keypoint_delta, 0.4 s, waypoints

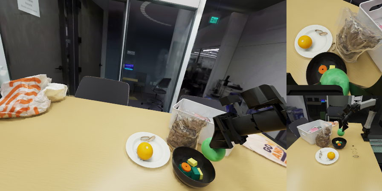R 324 262 345, -37 73 58, 84 0 54, 62. Camera 451, 6 33 94, 99 -17 0

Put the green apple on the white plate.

R366493598512480526440480489
